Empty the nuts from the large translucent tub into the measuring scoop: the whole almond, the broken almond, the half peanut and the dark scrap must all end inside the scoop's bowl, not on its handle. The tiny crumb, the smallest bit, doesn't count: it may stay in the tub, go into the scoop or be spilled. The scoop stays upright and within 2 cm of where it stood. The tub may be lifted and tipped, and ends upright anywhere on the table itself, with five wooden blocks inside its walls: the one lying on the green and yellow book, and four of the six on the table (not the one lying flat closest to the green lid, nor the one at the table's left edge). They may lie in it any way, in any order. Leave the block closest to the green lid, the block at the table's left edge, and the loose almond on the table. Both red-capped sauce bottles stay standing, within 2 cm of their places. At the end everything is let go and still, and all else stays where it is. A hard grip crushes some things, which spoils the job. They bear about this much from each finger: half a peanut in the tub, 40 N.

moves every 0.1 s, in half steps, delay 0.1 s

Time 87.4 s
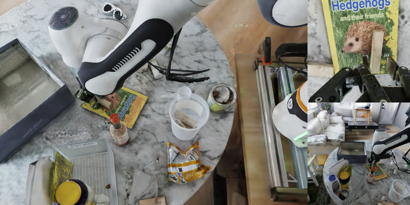C564 R455693351502600499448500415033e553564339

R490508501
R490516501
R496524501
R497520500
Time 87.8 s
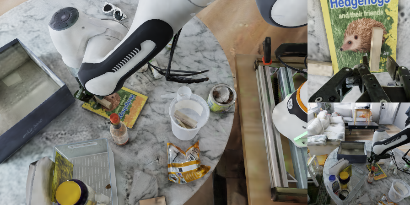C564 R454693351501600499448500415033e553564339

R497520500
R497518500
R497520500
R497520500
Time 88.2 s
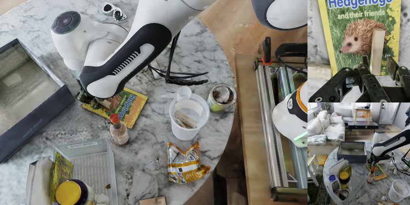C564 R454696351501600499448500415033e551565339

R496516501
R496510501
R494506500
R494502500
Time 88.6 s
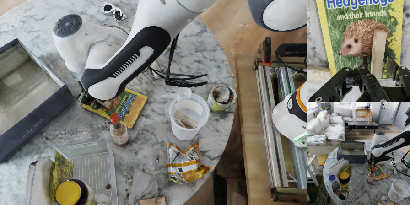C564 R454698351501600499448500415033e551566339

R494502500
hold
hold
hold
